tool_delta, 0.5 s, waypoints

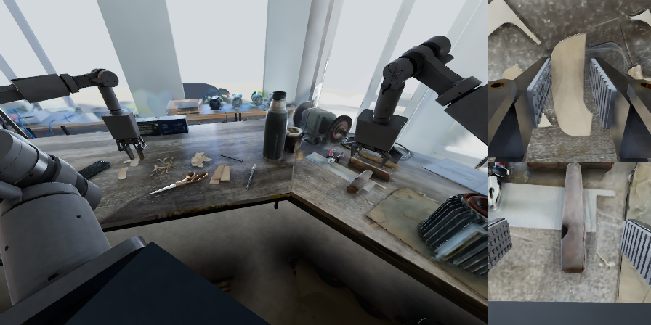R 426 323 476, 38 86 33, 65 0 -76, 81. L -480 408 621, 0 100 2, 99 0 10, 31. Base. Head 29 36. Camera 460, 0 58 82, 100 0 0

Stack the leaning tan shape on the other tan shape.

R500500500500500500500 L464438513500497466494 B500500502 E500499
